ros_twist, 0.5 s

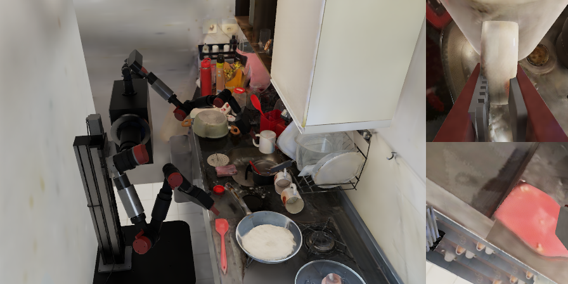R 312 -399 77, 56 2 -83, 50 -81 31, 70. L 620 93 103, 52 -16 -84, -35 -93 -3, 10. Camera 154 -1553 1226, 12 82 -56, 99 -14 0

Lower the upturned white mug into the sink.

right_twist: {linear: {x: 0.000, y: 0.000, z: 0.000}, angular: {x: 0.00, y: 0.00, z: 0.00}}
right_gripper: {position: 0.070}
left_twist: {linear: {x: 0.001, y: -0.010, z: -0.182}, angular: {x: -0.05, y: -0.01, z: -0.10}}
left_gripper: {position: 0.000}
